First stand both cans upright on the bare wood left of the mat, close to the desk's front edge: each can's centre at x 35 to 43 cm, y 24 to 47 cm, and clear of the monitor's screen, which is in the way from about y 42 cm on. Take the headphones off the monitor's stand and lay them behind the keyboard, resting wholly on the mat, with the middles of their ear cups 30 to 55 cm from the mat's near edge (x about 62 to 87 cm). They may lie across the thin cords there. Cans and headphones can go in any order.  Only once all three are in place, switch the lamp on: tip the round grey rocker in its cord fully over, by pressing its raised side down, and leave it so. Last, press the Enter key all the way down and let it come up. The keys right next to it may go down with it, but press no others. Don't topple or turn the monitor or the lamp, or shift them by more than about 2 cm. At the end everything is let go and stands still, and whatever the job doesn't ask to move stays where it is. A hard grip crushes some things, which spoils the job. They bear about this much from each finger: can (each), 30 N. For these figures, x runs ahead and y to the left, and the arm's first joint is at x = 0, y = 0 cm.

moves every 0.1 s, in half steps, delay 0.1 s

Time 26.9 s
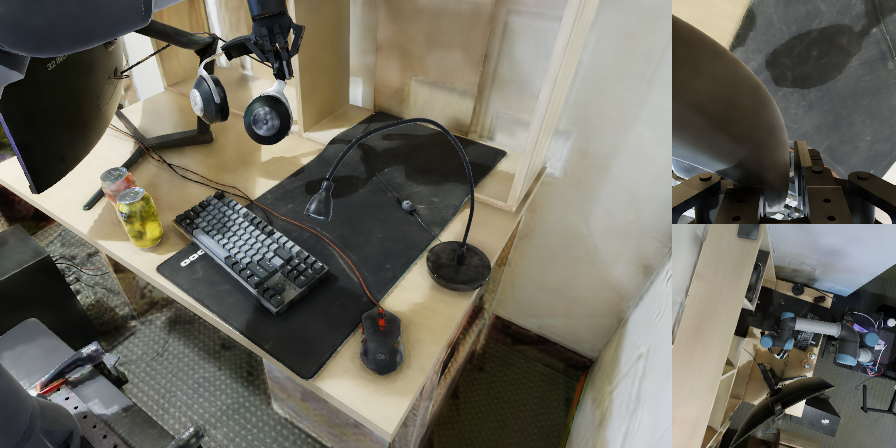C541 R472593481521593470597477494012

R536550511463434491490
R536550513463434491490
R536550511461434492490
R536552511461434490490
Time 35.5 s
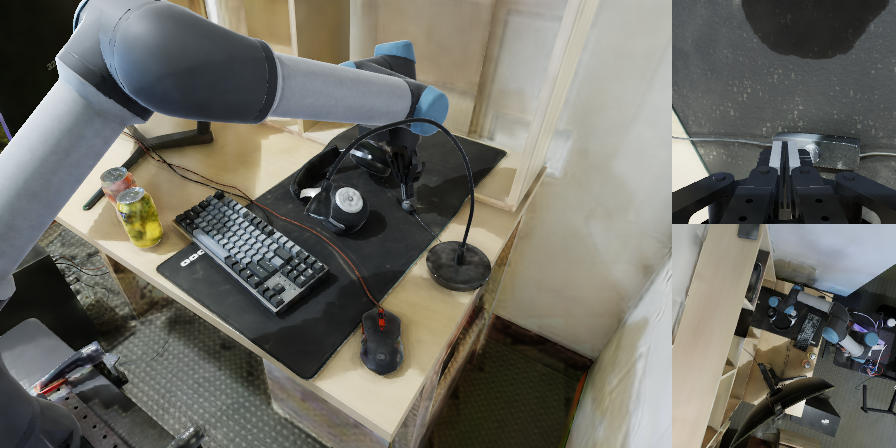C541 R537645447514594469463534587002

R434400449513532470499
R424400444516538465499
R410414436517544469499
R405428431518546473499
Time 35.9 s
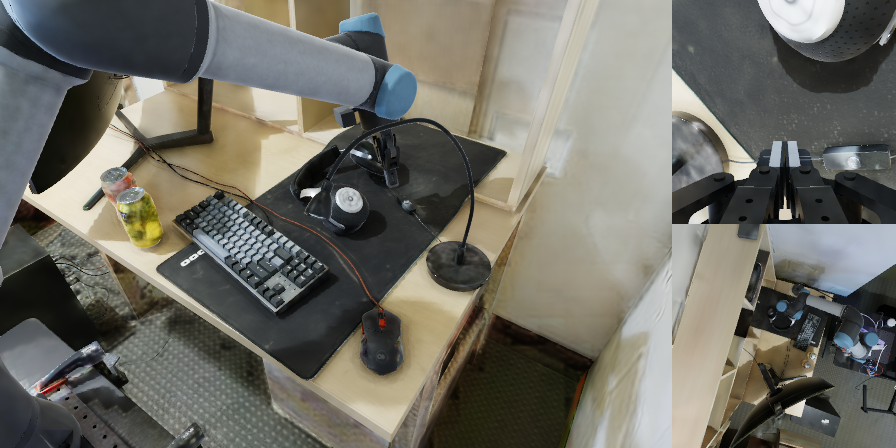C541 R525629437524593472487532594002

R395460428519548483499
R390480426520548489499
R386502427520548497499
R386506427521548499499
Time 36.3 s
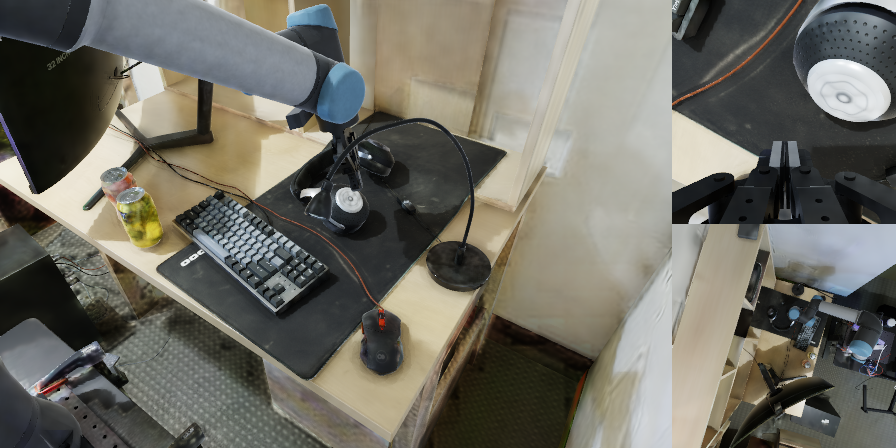C541 R505623424525594475519521596002

R388510426521550499499
R388510426521550499499
R388512426521550499499
R388512426522548501499
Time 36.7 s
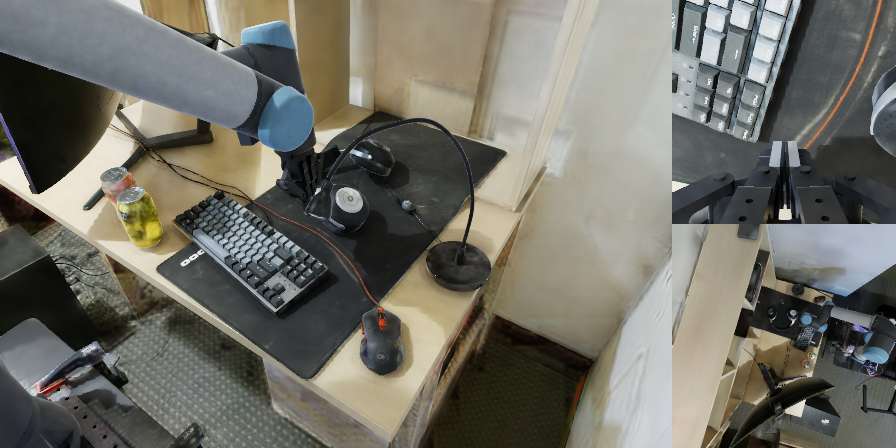C541 R484626410517596480548509587002

R404532436519542500499
R422548446515534501499
R456562471508520499499
R480562486504510501499
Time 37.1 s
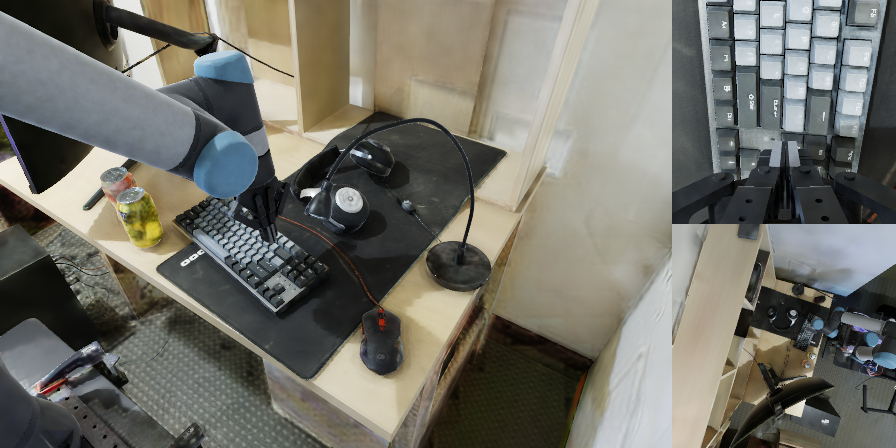C541 R467634399512598487568501573002

R497540499
R499516498
hold
hold
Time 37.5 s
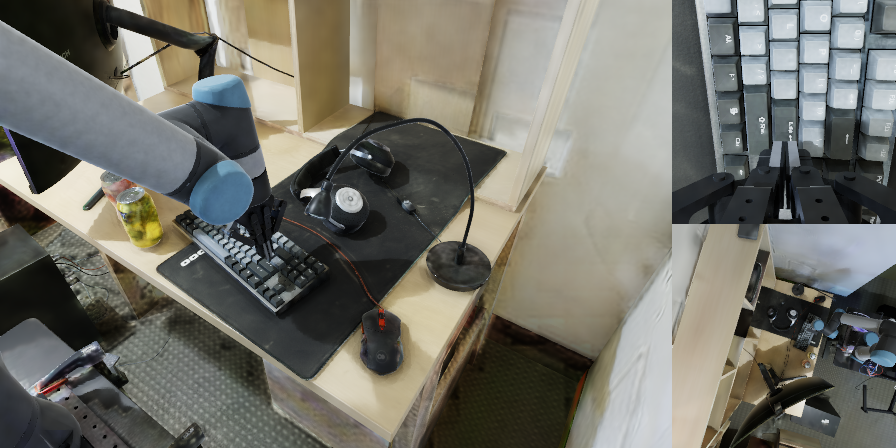C541 R466640398512599487570501571002

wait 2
R498510501
R496522499
R496530499
R496530499
R496524501
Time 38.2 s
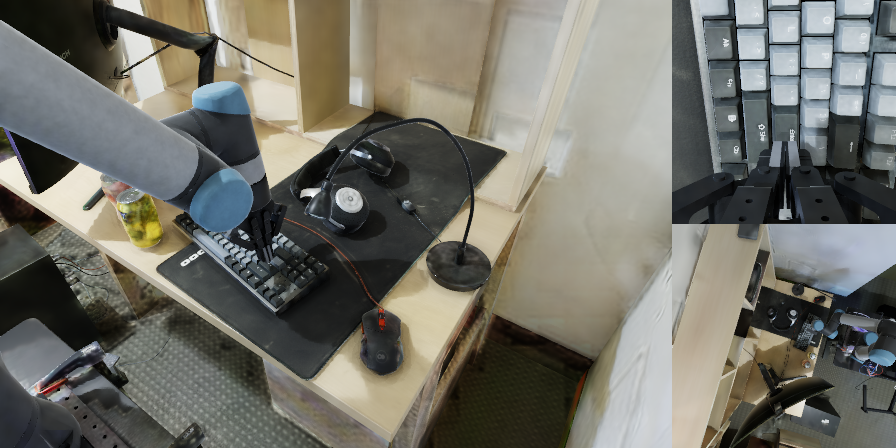C541 R466643398512599488570500571002

R496520501
R498514501
R497512499
R497508499
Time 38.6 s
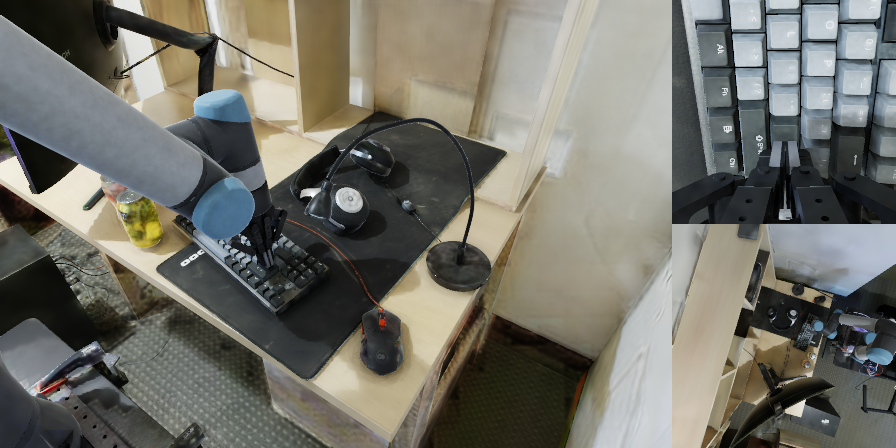C541 R466646398512599488570500571002

R497506499
R497506499
R497506499
R498504501
hold
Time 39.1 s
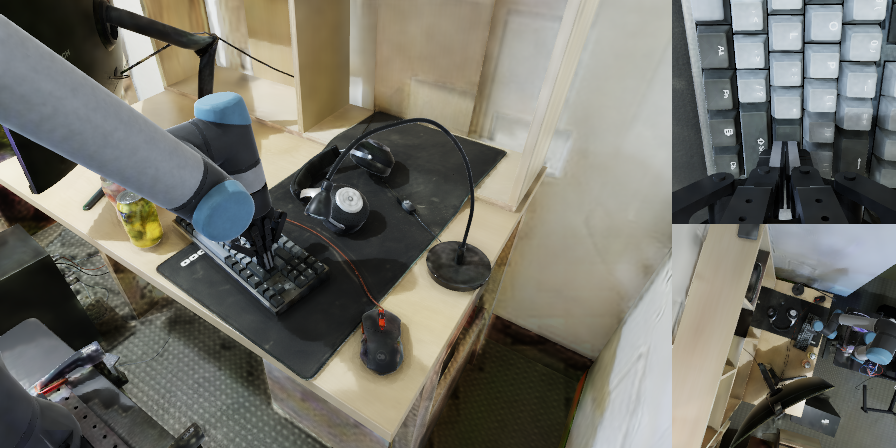C541 R465647398512599488570500571002

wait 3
R500478500
R500456500
R494420500501500497532
R488402502501500497532
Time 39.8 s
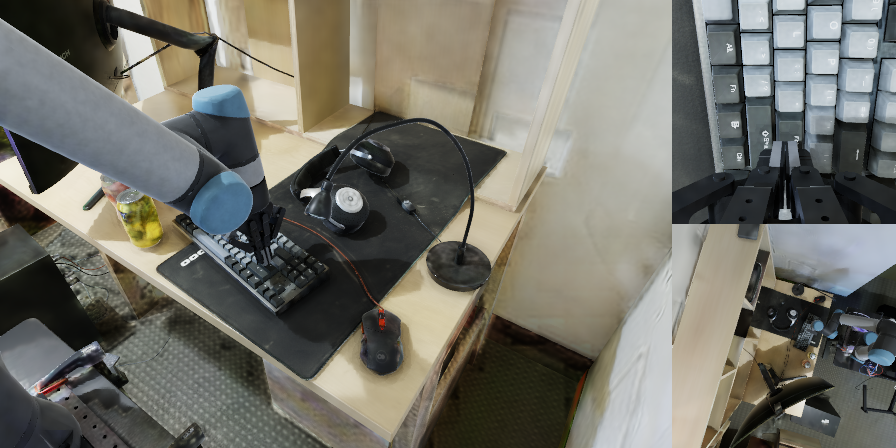C541 R465643398512599487570501571003

R484388503501500497540
R484388503500500500540
R486406503502500499540
R490426501502500499540
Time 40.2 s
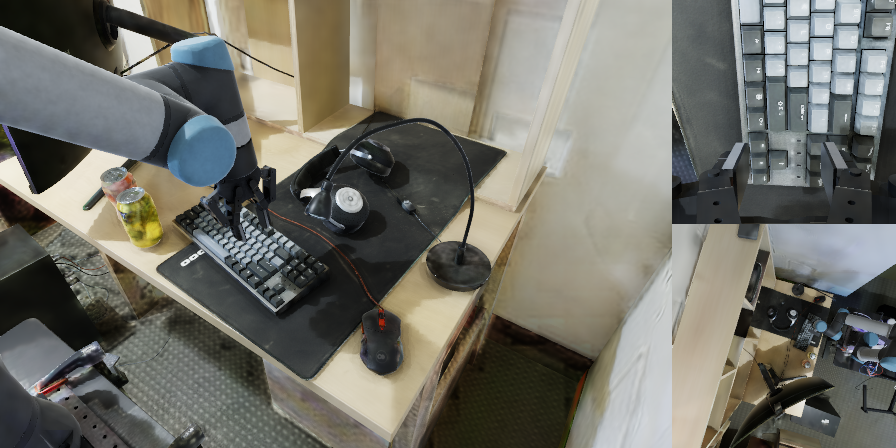C541 R462624398512598487570501571048

R496460501501500497531
R501480502499500498519
R501494502499500498506
R501494502
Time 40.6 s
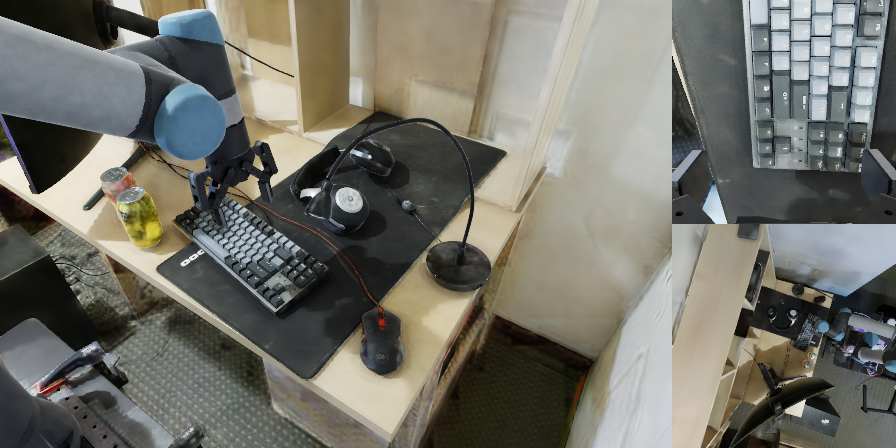C541 R461618398512598487570501571085

R501494502
R503494501
hold
hold
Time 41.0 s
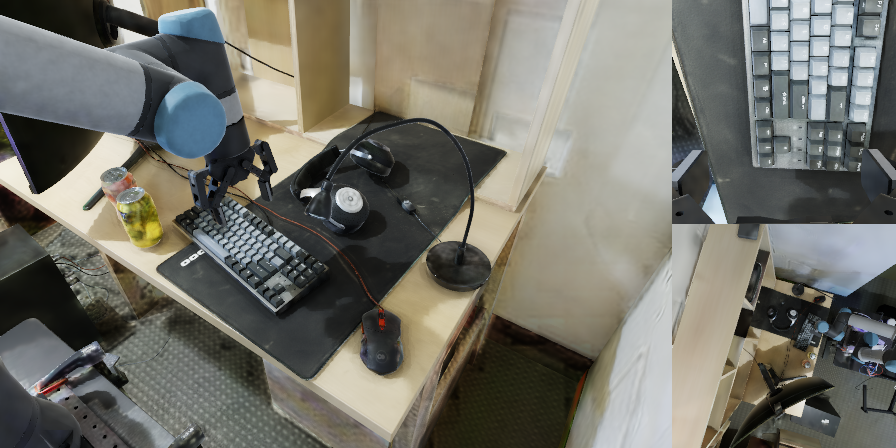C541 R461618398512598487570501571085

hold
hold
hold
hold
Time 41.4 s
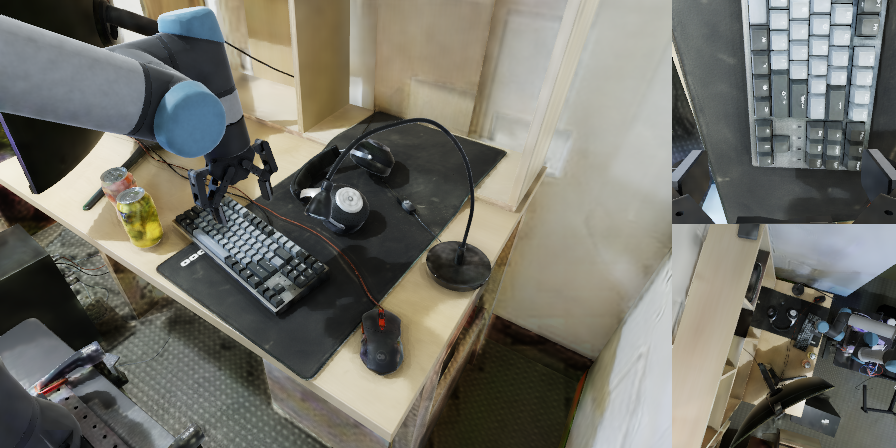C541 R461617398512598487570500571085

hold
hold
hold
hold
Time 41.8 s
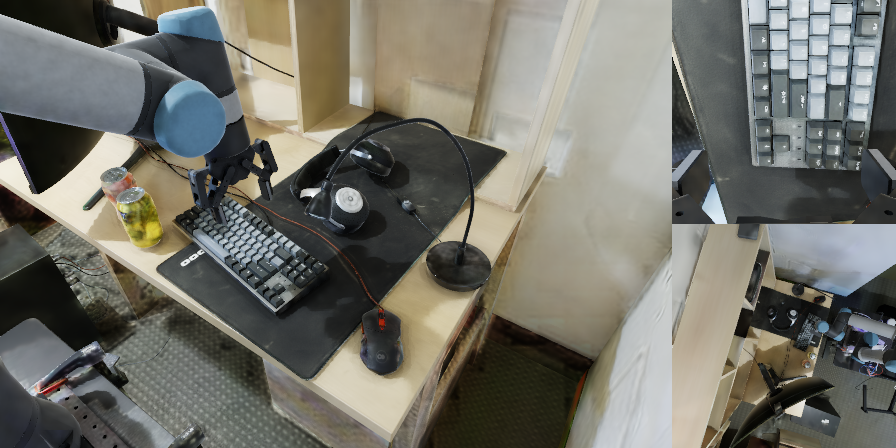C541 R461617398512598487570500571085

hold
hold
hold
hold
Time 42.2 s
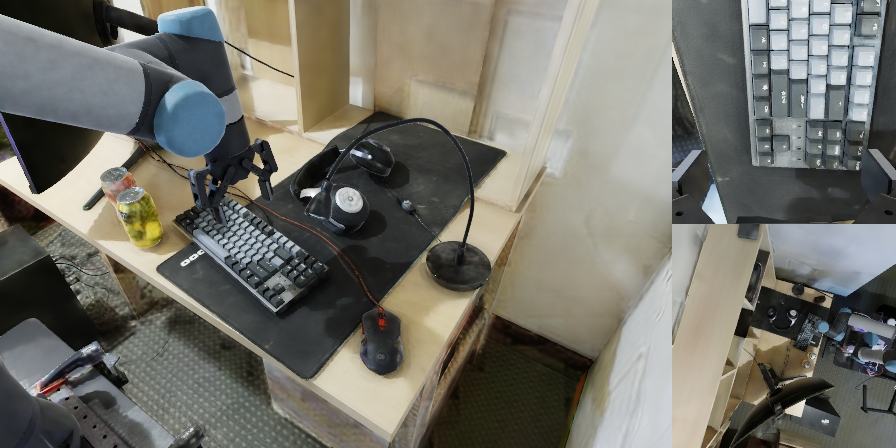C541 R461617398512598487570500571085

done
